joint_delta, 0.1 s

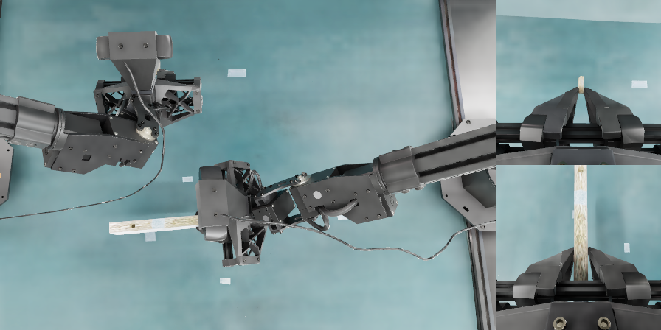R joints 10 19 22 -26 5 31, -85 48 76, -9 70 -71, 100 9 -3, 15. L joints -1 11 28 -125 -67 56, 147 121 110, 76 2 -65, 3 -100 1, 6. Camera -147 12 769, 21 -5 -98, -1 -100 5

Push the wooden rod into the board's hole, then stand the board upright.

R462475571537436439485 L492497499497496500494
